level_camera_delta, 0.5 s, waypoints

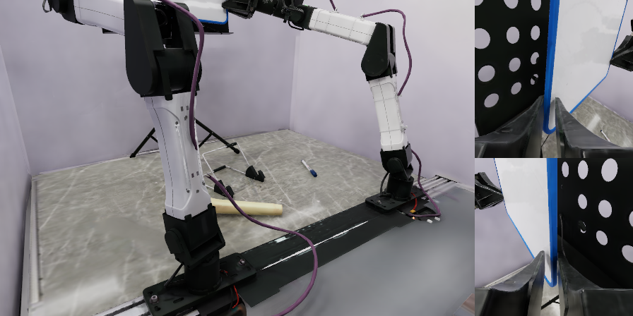R -33 -101 988, -97 -25 -4, -9 19 98, 14. L -279 -118 817, 25 -28 93, 93 -20 -31, 14. Camera 431, 0 37 93, 100 -1 0

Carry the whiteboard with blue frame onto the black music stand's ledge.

R482506542507499500486 L482518542504500502486
